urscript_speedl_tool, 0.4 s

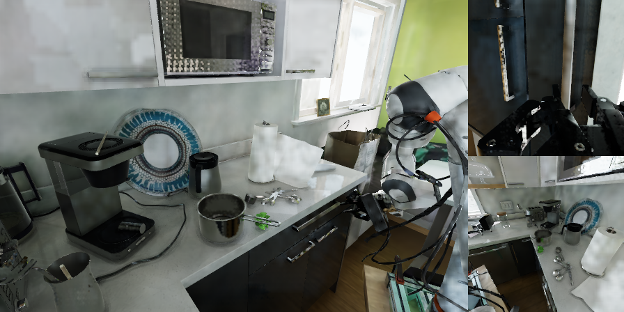R 503 587 872, -50 59 63, -35 -81 48, 31. Camera 547, 0 36 93, 100 0 0

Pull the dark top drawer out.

speedl(in_tool([0.000, 0.000, -0.001, 0.00, -0.01, 0.00]), a=5)
rq_move(162)
